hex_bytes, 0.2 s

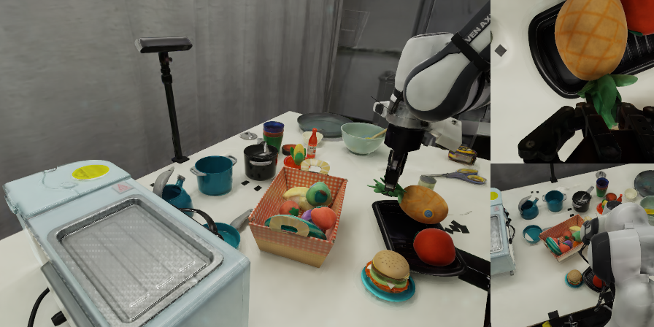R 357 391 603, 1 100 -2, -54 -1 -84, 26. Camera 502, 0 47 88, 100 -1 0

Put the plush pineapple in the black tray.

7FD805875800800800FEE
